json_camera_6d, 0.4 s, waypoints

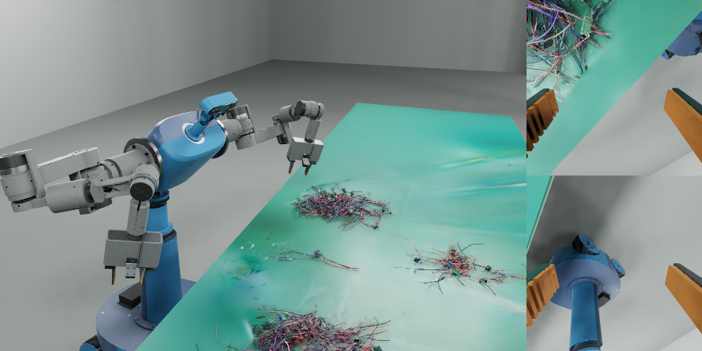R -361 279 1263, -25 84 48, -95 -11 -31, 68. L 151 -18 2044, -25 84 47, -94 -9 -34, 68. Base. Camera 840, 0 -94 -34
{"right": {"position": [-0.361, 0.279, 1.263], "rotation": [0.208, 0.530, -0.822, -0.946, -0.105, -0.308], "gripper": 0.068}, "left": {"position": [0.151, -0.018, 2.044], "rotation": [0.246, 0.528, -0.813, -0.936, -0.087, -0.341], "gripper": 0.068}, "base": [0.000, 0.000, 0.000]}

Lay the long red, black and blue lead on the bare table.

{"right": {"position": [-0.361, 0.279, 1.263], "rotation": [0.208, 0.530, -0.822, -0.946, -0.105, -0.307], "gripper": 0.068}, "left": {"position": [0.152, -0.018, 2.044], "rotation": [0.247, 0.528, -0.813, -0.936, -0.086, -0.341], "gripper": 0.068}, "base": [0.015, -0.011, -0.014]}
